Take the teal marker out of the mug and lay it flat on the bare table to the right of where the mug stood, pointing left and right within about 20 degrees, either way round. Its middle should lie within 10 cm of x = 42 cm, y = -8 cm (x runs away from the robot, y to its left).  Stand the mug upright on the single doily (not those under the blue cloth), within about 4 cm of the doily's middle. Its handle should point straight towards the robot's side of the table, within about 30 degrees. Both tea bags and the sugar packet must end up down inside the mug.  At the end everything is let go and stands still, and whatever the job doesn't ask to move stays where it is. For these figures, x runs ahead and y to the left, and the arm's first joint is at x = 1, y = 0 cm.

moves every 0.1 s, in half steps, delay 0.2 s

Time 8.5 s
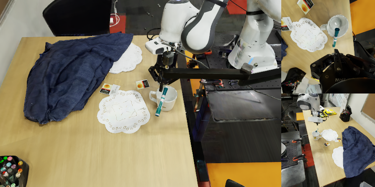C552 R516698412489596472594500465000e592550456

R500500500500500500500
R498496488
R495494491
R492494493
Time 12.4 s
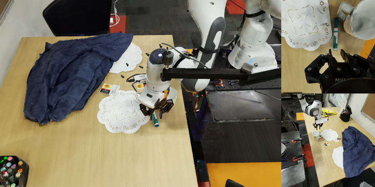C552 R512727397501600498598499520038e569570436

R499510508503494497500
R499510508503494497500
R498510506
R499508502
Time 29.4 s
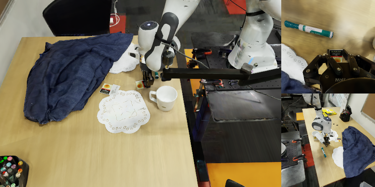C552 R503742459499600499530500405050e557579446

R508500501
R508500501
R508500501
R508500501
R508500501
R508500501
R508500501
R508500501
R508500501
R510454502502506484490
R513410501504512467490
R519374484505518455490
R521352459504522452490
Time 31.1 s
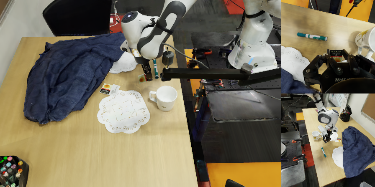C552 R508725455527596501521495402050e566572440

R559392416508524447490
R559392418509524445490
R558396415511522446490
R556402413511522446490
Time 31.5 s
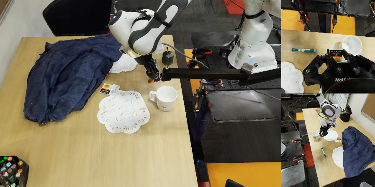C552 R517711443552586498508493401050e569570439

R553434409509518450490
R552462407508518454490
R546484411506518459490
R525520443505514472490
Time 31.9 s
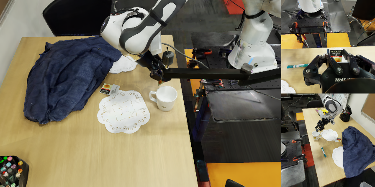C552 R526700433569572496499496400050e568571438

R502546473503510482490
R491546490501508487490
R483546493499508491490
R479540487498506495490
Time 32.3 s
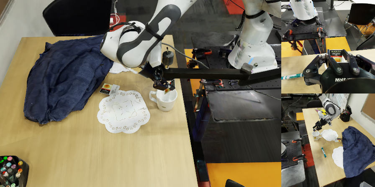C552 R532703424578562495494499400050e564578434

R480526481495506496490
R481520477496504499490
R481518477
R483516478
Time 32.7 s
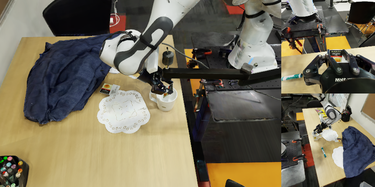C552 R531713426580559494492501400050e558586432

R485512479496504500490
R488510480496504500490
R491508479496504500490
R493508480496504500490
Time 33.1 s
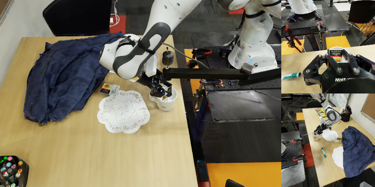C552 R531717426581559494492502400050e557589432

R494508478495504502490
R493506480495504502490
R492500482495504502490
R491496484496504500490
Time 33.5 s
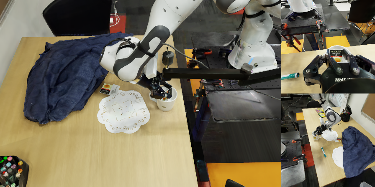C552 R531719426581559494492502400050e556591431

R491494484
R491492484
R491490484
R493490486
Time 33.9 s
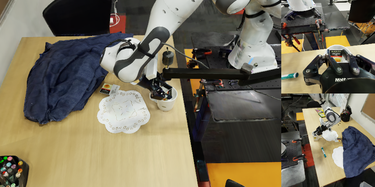C552 R531720425581559494492501400050e556591431

R496492490
R499492493
R501492496
R503492497
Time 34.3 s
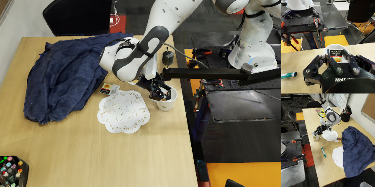C552 R530720424580559492490500400050e556591431

R504494500
R504494500
R503494499
R503496499
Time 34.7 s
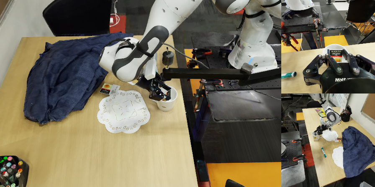C552 R530720424580559492490499400050e556591431

hold
hold
hold
R500496500500500500514
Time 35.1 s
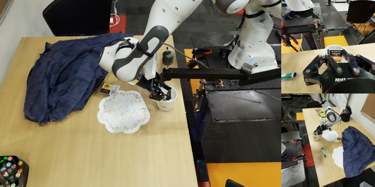C552 R530720423581559492490499400050e556591431

R500496500500500500506
R486472503494488509506
R473446509491476518500
R457442517488464525500
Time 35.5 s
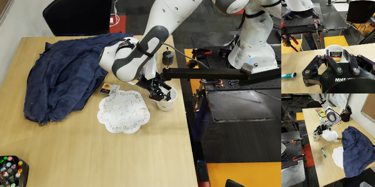C552 R530719423581559492490499400056e556591431

R447446526487458532500
R439470534487454533500
R439492540489454534500
R437512546489452534500
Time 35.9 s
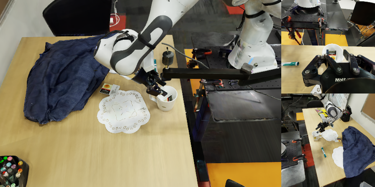C552 R524712424577564496502492400056e558586433

R436522548489452534500
R433526549487452533500
R431526548487452533500
R431524548487452533500
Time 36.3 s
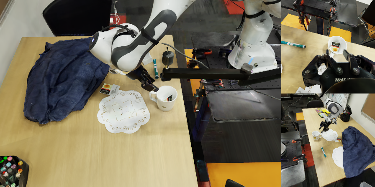C552 R513711428565576505524485404056e560582433

R430522545487452533500
R430522545487452533500
R431520543487452533500
R430520545487452533500
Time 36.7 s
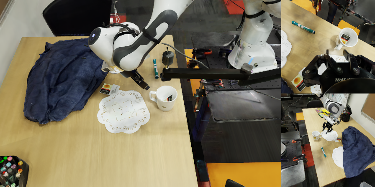C552 R501715433551585510546483413056e561582434

R430518545487452532500
R431518543486452531500
R432516542486452531500
R433518538486452531500
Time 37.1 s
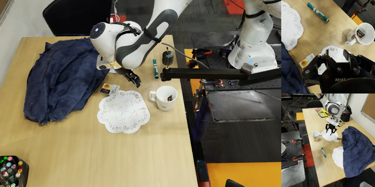C552 R489718438535593512566485426056e560581435

R434518536485452533500
R436520530486454531500
R444520527487458527500
R458518520489464523500
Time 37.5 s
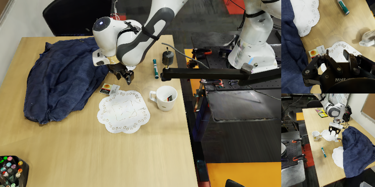C552 R477721444518598510581491442056e559581438

R467522513490470520500
R478526506491476516500
R484530502495480513500
R487530501496482511500
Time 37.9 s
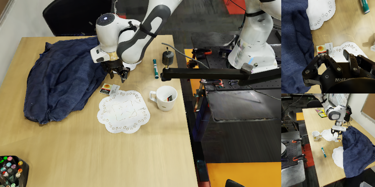C552 R469724449505600505591498458056e556582444

R487530499496484511500
R487530499496486511500
R487528501497486512500
R486528503498486510500
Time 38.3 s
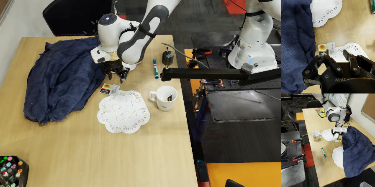C552 R467726449501600503593500464056e554583446

R490524503499488508500
R494520500499490508500
R494516498500492506500
R494512498500494506500
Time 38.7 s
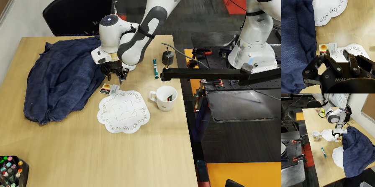C552 R465729450499600502594502467056e553584447

R495512496500494506500
R494512498500494506500
R498512499500496504500
R502508501
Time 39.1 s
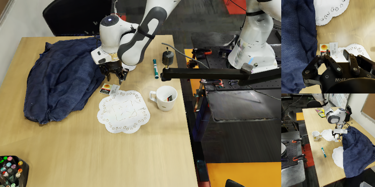C552 R465729450497600501595503468056e553584447

R502504501
hold
hold
R501496498
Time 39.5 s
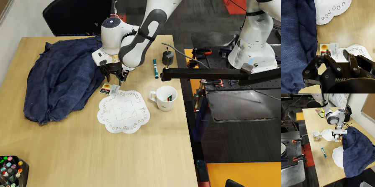C552 R464731450496600501595505470056e552585447

R503496499
R503496499
R503496499
R503496499
R503496499
R503496499
R504514506500500500493
R504528512500498500493
R504538517500498500494
R501544518
R498544516
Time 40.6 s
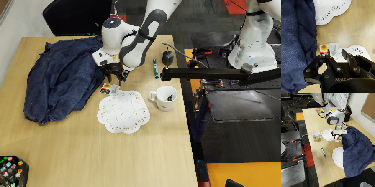C552 R465732450496600501595505470049e552585447

R494540515
R493536512500498500500
R490532509
R488532508
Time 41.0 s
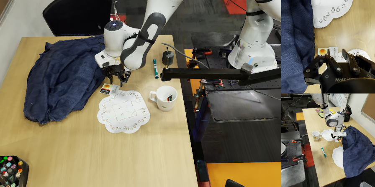C552 R467736452496600502595504470049e550588448

R486532507
R484528507
R483522504
R482518501
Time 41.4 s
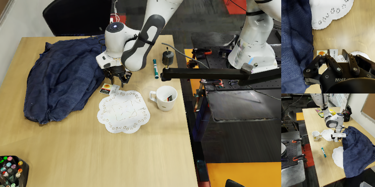C552 R468739454496600502596504471049e550589448

R480516501
R480514501
R482516501
R485514500
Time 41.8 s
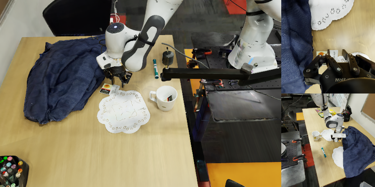C552 R468740454496600502596504471049e549589448

R489512500
R494508500
hold
hold
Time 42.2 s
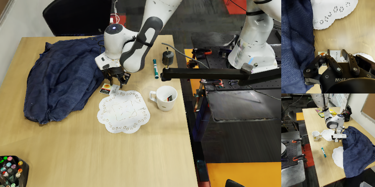C552 R466741454496600502596505471049e548591449

hold
R504498500
R504498500
R504498500
R504498500
R504498500
R504498500
R504498500
R504498500500498500460
R504498500500498500460
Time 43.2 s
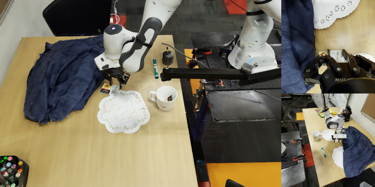C552 R465742454495600502596505471049e548592449

R504498500500498500460
R506500502500500500463
R506500502500500500463
R506500502500500500463
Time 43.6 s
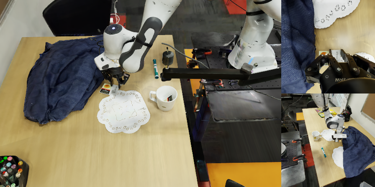C552 R465741454495600501596505472037e548592449

R506500502
R506500502
R506500502
R506500502
R504500501
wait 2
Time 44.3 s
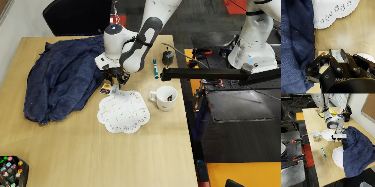C552 R465741454495600501596505472037e548592449

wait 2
R500464500504512491490
R502430501509524484490
R510404496513536477490
R510386487517540474490
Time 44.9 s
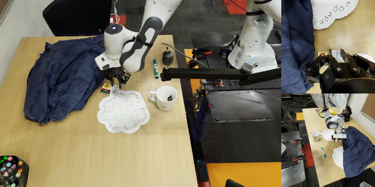C552 R466741454497600502595503470037e549591448

R525392475519542473490
R536406474522542472490
R553424474524544473490
R560436474526544474490
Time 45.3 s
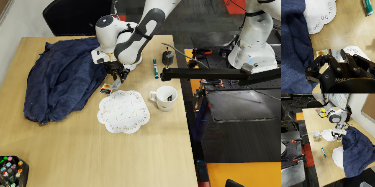C552 R471728452511599505588493452037e553585444

R566442475526544474490
R567440473527542474490
R567438473528542473490
R567434473528542473490
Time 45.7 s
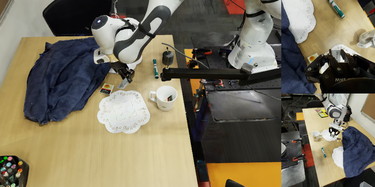C552 R482722446526596508574485434037e557581440

R564432474527542474490
R564432474527542474490
R563432471527544474490
R564432470527544474490
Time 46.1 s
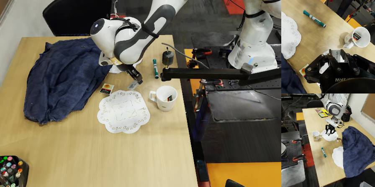C552 R495716441542590509556481419037e560579437

R563432465527544476490
R564434463525544475490
R565434461525546475490
R567434462525546475490
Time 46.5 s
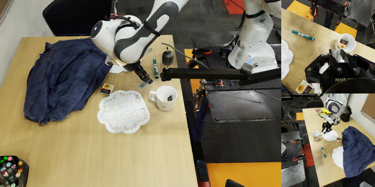C552 R506710437555583507539483409037e562578436

R571442462525546475490
R578448462526544474490
R583464460526544474490
R585476461527542476490
